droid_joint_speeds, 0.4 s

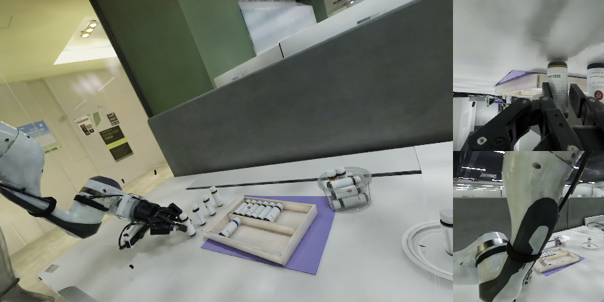R joints 62 60 -22 -91 -32 110 140, 524 227 42, 22 -83 -51, 97 26 -1, 22. Camera 160 -340 374, 75 61 -24, 51 -78 -38

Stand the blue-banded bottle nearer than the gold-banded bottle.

[0.01, -0.04, 0.00, -0.04, -0.01, -0.02, -0.02, 0.53]
